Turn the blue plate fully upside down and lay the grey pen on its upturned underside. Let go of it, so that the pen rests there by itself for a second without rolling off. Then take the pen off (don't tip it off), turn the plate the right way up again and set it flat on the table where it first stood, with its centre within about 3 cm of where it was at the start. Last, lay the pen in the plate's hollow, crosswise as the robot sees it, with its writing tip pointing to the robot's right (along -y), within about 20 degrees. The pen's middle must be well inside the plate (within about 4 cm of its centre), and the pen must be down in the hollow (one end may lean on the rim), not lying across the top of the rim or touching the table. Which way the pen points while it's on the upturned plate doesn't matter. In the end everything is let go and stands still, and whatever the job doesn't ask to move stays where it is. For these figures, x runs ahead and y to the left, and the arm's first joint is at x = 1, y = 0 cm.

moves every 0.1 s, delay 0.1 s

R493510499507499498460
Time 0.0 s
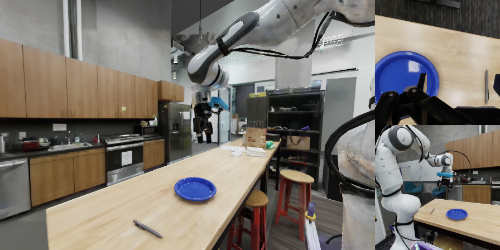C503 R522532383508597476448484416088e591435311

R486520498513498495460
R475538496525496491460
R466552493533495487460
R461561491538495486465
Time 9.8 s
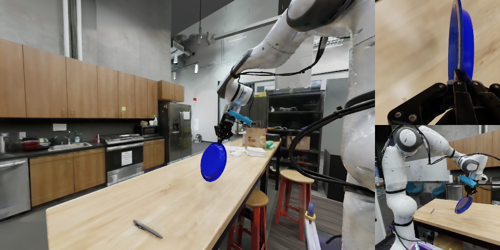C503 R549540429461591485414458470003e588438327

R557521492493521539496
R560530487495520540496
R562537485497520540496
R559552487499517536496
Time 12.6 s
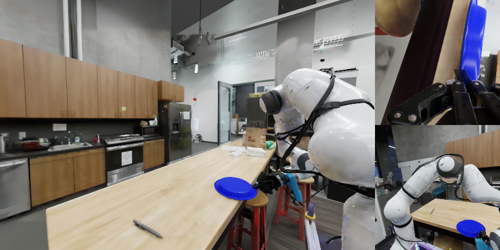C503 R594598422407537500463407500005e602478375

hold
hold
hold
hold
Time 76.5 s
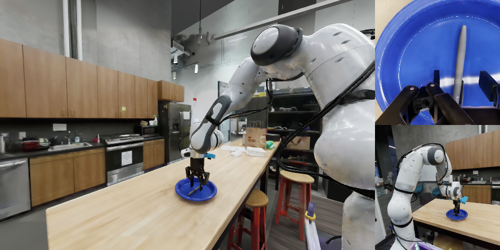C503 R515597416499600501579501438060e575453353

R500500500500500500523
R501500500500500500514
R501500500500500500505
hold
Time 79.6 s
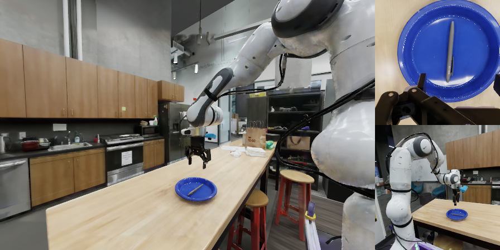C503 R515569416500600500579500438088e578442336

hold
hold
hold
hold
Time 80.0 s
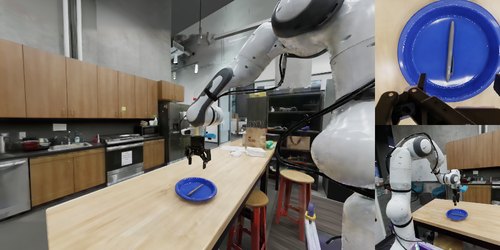C503 R515569416500600500579500438088e578442335

hold
hold
hold
hold
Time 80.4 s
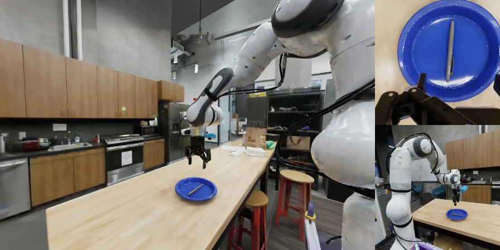C503 R515569416500600500579500438088e578442335

hold
hold
hold
hold
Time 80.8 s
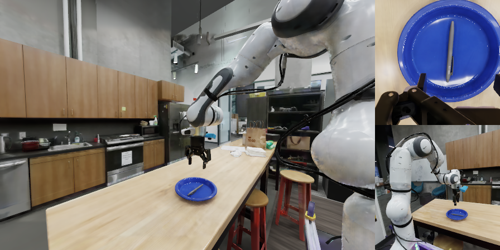C503 R515569416500600500579500438088e578442335

done
